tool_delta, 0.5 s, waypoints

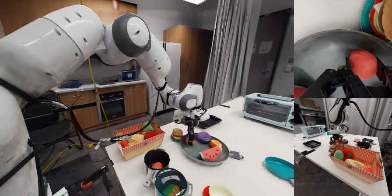R 244 455 622, 0 100 1, 27 -1 96, 39. Camera 486, -1 28 96, 100 3 0

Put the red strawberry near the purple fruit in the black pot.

R500500498501500499461
